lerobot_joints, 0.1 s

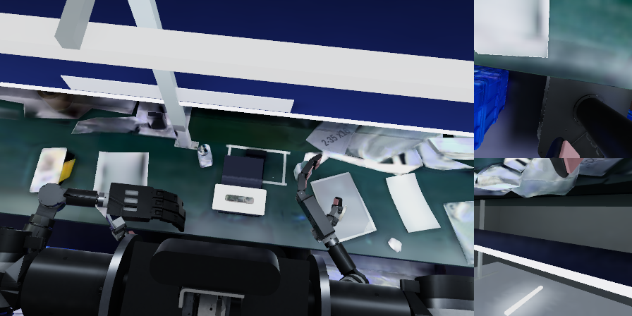R joints 84 -66 -127 -102 -116 8 35, 382 -337 204, 68 -8 -73, 73 19 66, 103, tips -32 88 165, 29 195 215, 25 222 191, 25 241 160. L joints 84 58 101 88 -102 -77 -103, 187 295 162, -79 -47 -39, -60 48 64, 117, tips -33 -93 162, 55 -217 211, 50 -243 185, 42 -260 153. Camera 22 -24 1405, 34 2 -94, 11 -99 2
{"right_j1.pos": 84.1, "right_j2.pos": -65.9, "right_j3.pos": -127.5, "right_j4.pos": -101.9, "right_j5.pos": -116.1, "right_j6.pos": 7.7, "right_j7.pos": 34.9, "right_grip.pos": 88, "right_thumb_x.pos": -32.2, "right_thumb_y.pos": 87.7, "right_thumb_z.pos": 164.5, "right_index_x.pos": 28.9, "right_index_y.pos": 194.7, "right_index_z.pos": 214.7, "right_middle_x.pos": 24.6, "right_middle_y.pos": 221.8, "right_middle_z.pos": 191.1, "right_ring_x.pos": 24.7, "right_ring_y.pos": 241.0, "right_ring_z.pos": 160.4, "left_j1.pos": 84.1, "left_j2.pos": 57.9, "left_j3.pos": 100.7, "left_j4.pos": 87.6, "left_j5.pos": -102.5, "left_j6.pos": -77.2, "left_j7.pos": -102.7, "left_grip.pos": 96, "left_thumb_x.pos": -32.6, "left_thumb_y.pos": -92.6, "left_thumb_z.pos": 162.3, "left_index_x.pos": 55.0, "left_index_y.pos": -217.1, "left_index_z.pos": 210.9, "left_middle_x.pos": 49.9, "left_middle_y.pos": -242.6, "left_middle_z.pos": 184.8, "left_ring_x.pos": 42.1, "left_ring_y.pos": -260.0, "left_ring_z.pos": 153.0}

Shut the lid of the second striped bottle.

{"right_j1.pos": 80.7, "right_j2.pos": -60.0, "right_j3.pos": -129.3, "right_j4.pos": -105.7, "right_j5.pos": -115.9, "right_j6.pos": 11.9, "right_j7.pos": 36.3, "right_grip.pos": 90, "right_thumb_x.pos": -33.2, "right_thumb_y.pos": 87.1, "right_thumb_z.pos": 164.9, "right_index_x.pos": 37.1, "right_index_y.pos": 198.4, "right_index_z.pos": 217.6, "right_middle_x.pos": 33.1, "right_middle_y.pos": 225.9, "right_middle_z.pos": 194.0, "right_ring_x.pos": 32.9, "right_ring_y.pos": 245.0, "right_ring_z.pos": 162.9, "left_j1.pos": 84.1, "left_j2.pos": 57.9, "left_j3.pos": 100.7, "left_j4.pos": 87.6, "left_j5.pos": -102.5, "left_j6.pos": -77.2, "left_j7.pos": -102.7, "left_grip.pos": 96, "left_thumb_x.pos": -32.5, "left_thumb_y.pos": -92.8, "left_thumb_z.pos": 162.1, "left_index_x.pos": 55.5, "left_index_y.pos": -217.3, "left_index_z.pos": 210.9, "left_middle_x.pos": 49.7, "left_middle_y.pos": -242.5, "left_middle_z.pos": 184.8, "left_ring_x.pos": 42.1, "left_ring_y.pos": -260.0, "left_ring_z.pos": 153.0}
